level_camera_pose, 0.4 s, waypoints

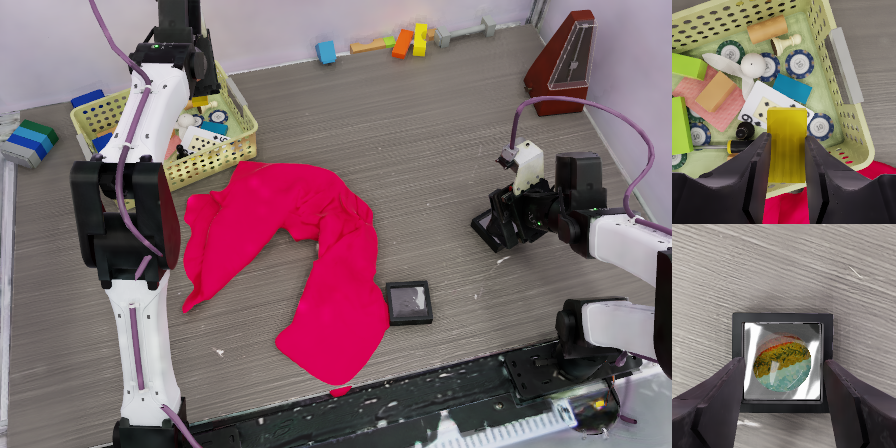R 288 903 582, -43 65 62, 82 -1 57, 54. L -232 770 763, -12 68 72, 98 -1 17, 25. Camera 943, 0 84 53, 100 0 0
R572726395457565562582499557054 L442692441488568572598499517025

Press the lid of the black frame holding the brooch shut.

R572727394458567561583500556054 L436697445484569571598500522012
